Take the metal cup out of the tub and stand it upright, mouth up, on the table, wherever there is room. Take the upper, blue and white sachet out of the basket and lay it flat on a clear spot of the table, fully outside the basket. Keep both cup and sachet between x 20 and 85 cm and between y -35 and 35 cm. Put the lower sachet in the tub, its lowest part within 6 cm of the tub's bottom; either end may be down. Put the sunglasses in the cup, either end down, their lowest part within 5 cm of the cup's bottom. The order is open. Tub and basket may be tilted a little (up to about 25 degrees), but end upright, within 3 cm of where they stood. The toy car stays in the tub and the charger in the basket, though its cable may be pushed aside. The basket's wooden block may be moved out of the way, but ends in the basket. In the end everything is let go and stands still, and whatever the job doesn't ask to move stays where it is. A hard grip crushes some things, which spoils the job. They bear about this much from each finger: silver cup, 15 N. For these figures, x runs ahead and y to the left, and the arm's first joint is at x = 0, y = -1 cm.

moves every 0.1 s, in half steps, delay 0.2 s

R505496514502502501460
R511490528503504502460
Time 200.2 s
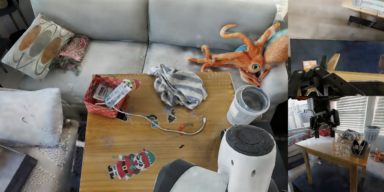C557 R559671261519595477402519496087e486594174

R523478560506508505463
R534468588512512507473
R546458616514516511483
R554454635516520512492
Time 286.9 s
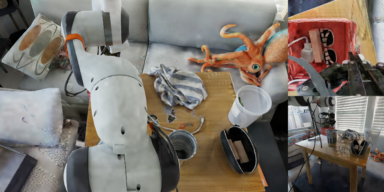C557 R472686391497600493527508596004e492617277

R502500427
R507500440
R511500456497500498519
R512500467497500498519
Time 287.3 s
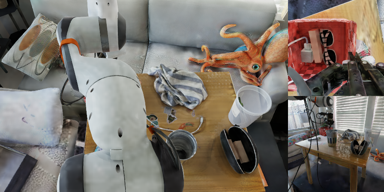C557 R470686384497600493527508596004e493611272

R512498474498500499517
R511490478500500497508
R512484481
R506484485
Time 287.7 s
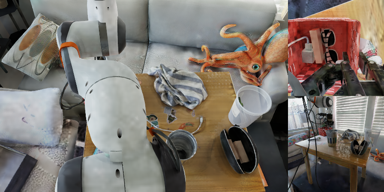C557 R470688382497600491528509596022e493609270

R504490491
R502498497
R502504501
R502506504
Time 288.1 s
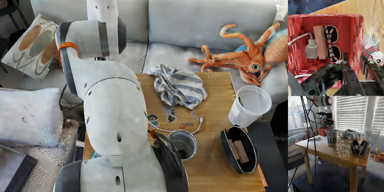C557 R471685379497600492528509596022e493606267

R502506504
R502504507
R502502507
R502502507
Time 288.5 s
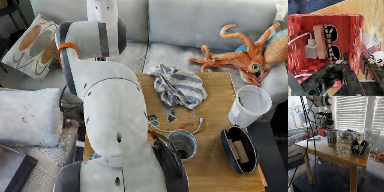C557 R471686379498600491528509596022e493606267

R502502507
R501502506
R501502506
R501502506
R501502506
R499500504
R499498504
R499498504
R498498503
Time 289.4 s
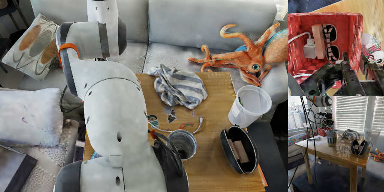C557 R472686379498600491528509596022e493606267

hold
hold
hold
R498484499
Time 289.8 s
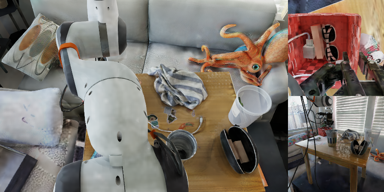C557 R472686380498600492528508596022e493606267

R498468499
R495446484498496506500
R489432467496492509500
R478444436492486517500
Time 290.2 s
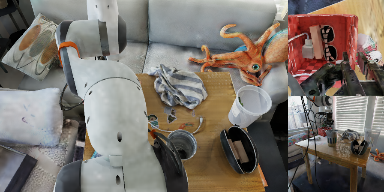C557 R472684381498600493528508596022e493606267

R470460410492482524500
R470476403491482526500
R478490399492482524500
R488496419495488516500
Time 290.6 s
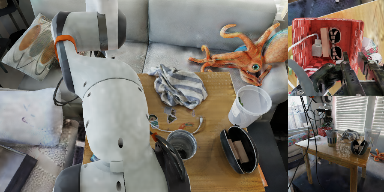C557 R468677377492599491522510597022e494604265

R494498441497494510500
R498500459500498507500
R498500469501498506500
R498500473501500506500
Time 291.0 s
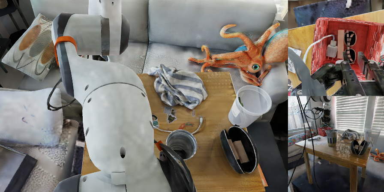C557 R466676369486598488515514598022e495600260

R498498476
R501500476
R501504478
R500508483
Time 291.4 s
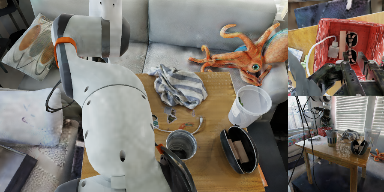C557 R466675368485598489515513598022e495598258

R499510492
R498508499
R498506503
R499502504
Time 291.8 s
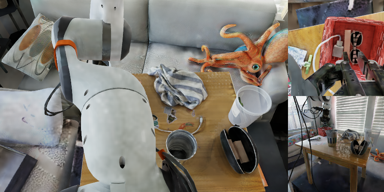C557 R466676365484598488515514598022e496597255

R500500507
R500500507
R498500506
R498500506
R498500506
R498500506
R498500506
R498500506
R492514507499500502506
R486530505497498500506
R475556504
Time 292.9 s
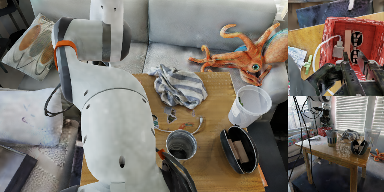C557 R466676365484598488515514598023e496597255

R465576504494500501500
R467586498
R472590491
R480578487
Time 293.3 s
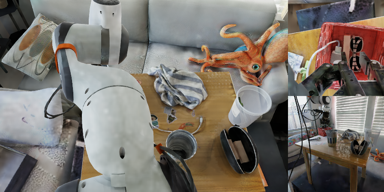C557 R463683366483598487513516598029e495599258

R486562482
R489548482
R492538481
R495524484
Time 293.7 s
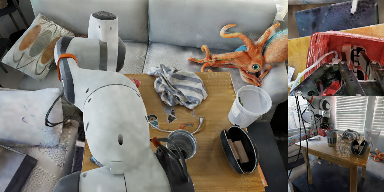C557 R459695367483597485513517598029e495601262

R496516485
R498514483
R498514483
R498514483500502497471
R498514483500502497471
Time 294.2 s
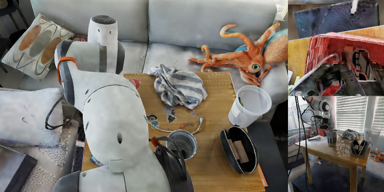C557 R459697366483597485513517598029e494601262

R499514484500502497474
R502518487500502497484
R504522485500502497494
R503520482
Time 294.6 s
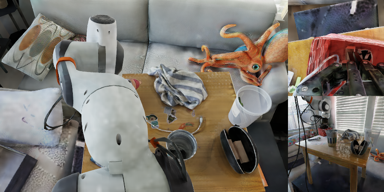C557 R458696366482598487513516598003e494601261

R503520482
R503520482
R503520482
R503520482
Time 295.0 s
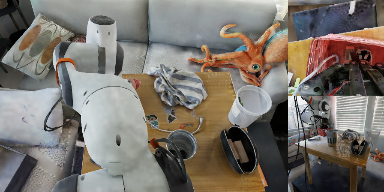C557 R458696366482598488514515598000e494601261

R503520482
R503520482
R503520482
R503520482
R503520482
R503520482
R503520482
R503520482
R503520482
R503520482
R503520482
R503520482
R503520482
R503520482
R503520482
R504510485
R503498490
R500496490500514497528
R497492490504526495528
R497492490505524496526
R501492486502516497516
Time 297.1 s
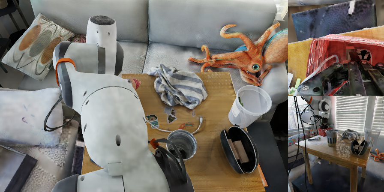C557 R458696367482598489517514597007e494600260

R505490484502508497507
R507488488
R508486489
R507484490
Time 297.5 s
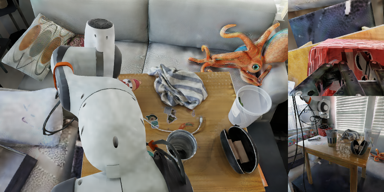C557 R457697367483598491524513596028e494599259

R506484492
R503488492
R502494494
hold
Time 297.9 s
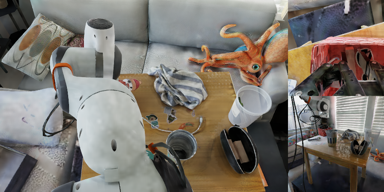C557 R458696366483598492525512596028e494598257

hold
R499504502
R498504503
R498502503
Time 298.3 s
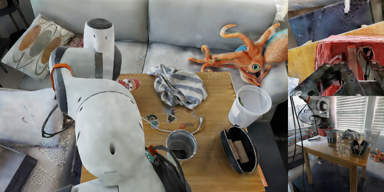C557 R458695365484598492526512596028e494598256

R499502504
R499502504
R499502504
R499502504
R499502504
R498508503499492502500
R499516502497484500500
R497522500497476500500
R497524500497472500500
R499516502497476500500
R499508504498484499500
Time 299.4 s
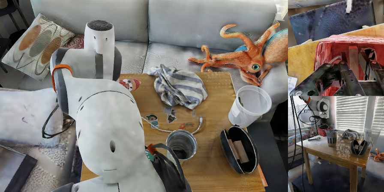C557 R458697364484598491520512597028e494598257

R499500504498490499472
R500498503498492499472
R500496503498492499475
R500496503498494499484
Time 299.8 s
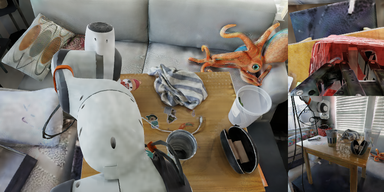C557 R458699364483598490515513598020e493599258

R502496501498494499485
R503498502498496499485
R504500501
R504500501
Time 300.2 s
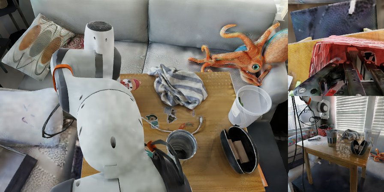C557 R457699364484598489512513598014e493599259

R504500501
hold
hold
hold
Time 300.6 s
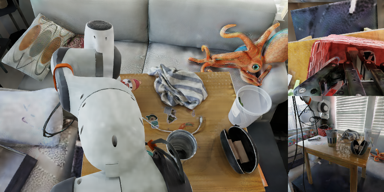C557 R458699365484598488512513598014e494600260

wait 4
R493500500
R486498499
R477498500
R474498501
R480498503
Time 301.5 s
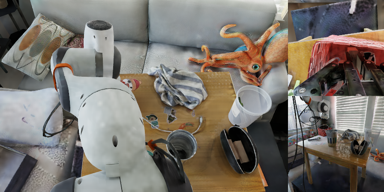C557 R457699365484598488511513598014e494600260

R486500502
R492502504500504497514
R493502502500504497510
R493502502500504497510
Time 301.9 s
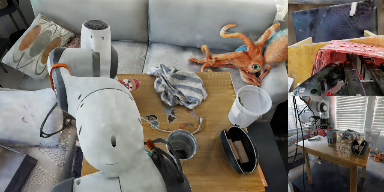C557 R455698364483598489510513599014e493600260

R493502502
R496502502
hold
hold
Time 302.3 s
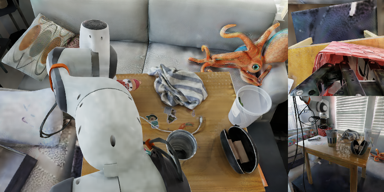C557 R454698365484598489511513599024e493600260

R504500501
R504500501
hold
hold
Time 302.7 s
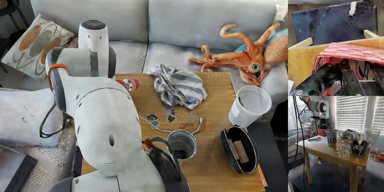C557 R454698365484598489512513598024e493600260

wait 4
R504486501
R508472503
R526472505507488488500
R545474503512476474500
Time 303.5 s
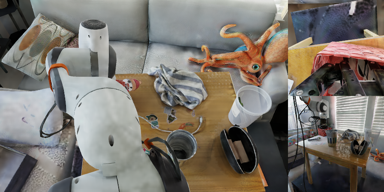C557 R454698365485598489512513598024e493600260

R560482500517464463500
R565486496518458459500
R563492492518454459518
R563498489517452460518
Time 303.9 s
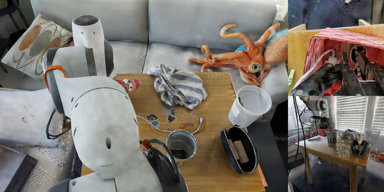C557 R461695368499600493503507600024e492600259

R554506491516448465515
R547510490514446468506
R531508488508460479500
R516506485506474489500
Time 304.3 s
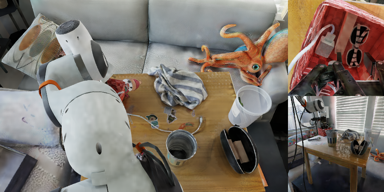C557 R470695369521598502482502598043e490598257

R506500485504484498500
R504498488504488501500
R502498487504490501500
R501498488504490501500
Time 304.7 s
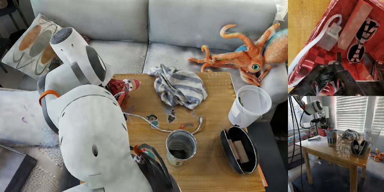C557 R472696369528596506472502596042e490597255

R501500486502492501500
R501502486
R502504491
R501506496
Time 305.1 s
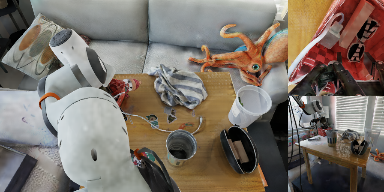C557 R472695368527596508468501595042e490596253

R500506500
R500504503
R499502504
R499502504
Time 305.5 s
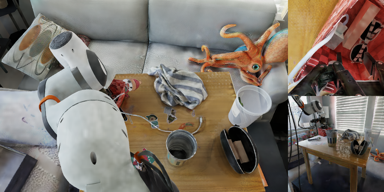C557 R473695367527596509467501594042e490595252

R499502504
R499502504
R499502504
R498502503
R498502503
R498502503
R496502505
R496508515512488491500
R494514525522476481500
R498524523519478482500
R497532510512486487500
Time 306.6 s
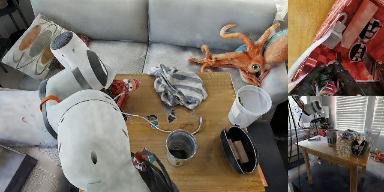C557 R473695368528595512465499594042e490595252

R502532504508496493500
R509528504506500495500
R510520503505500496500
R507512500505500496500
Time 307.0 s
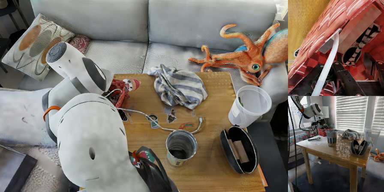C557 R473700371532593519457497590042e490596253

R504506495503502500500
R503504490500502500500
R501504486498502503500
R500504480495504506500
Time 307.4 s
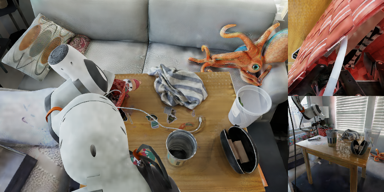C557 R473701371532593519457496590042e490596254

R500502480496502505500
R500500483
R501500486
R501500486
